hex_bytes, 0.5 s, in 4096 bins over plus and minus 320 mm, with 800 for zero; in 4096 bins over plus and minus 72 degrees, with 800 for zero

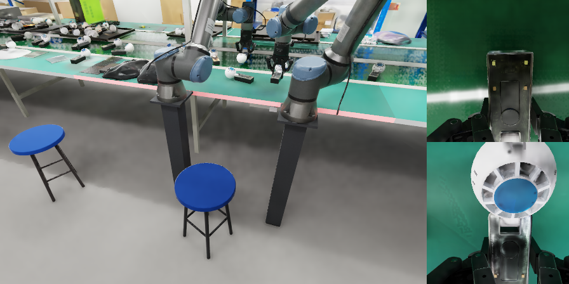R 330 480 1200, 0 100 -1, 91 0 -42, 44. L 206 513 1630, 0 100 0, 92 0 -38, 44. Camera 1304, -1 61 80, 100 2 0

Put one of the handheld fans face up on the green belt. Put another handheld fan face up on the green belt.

A6F6F377E800800800F56801800802800800800F56
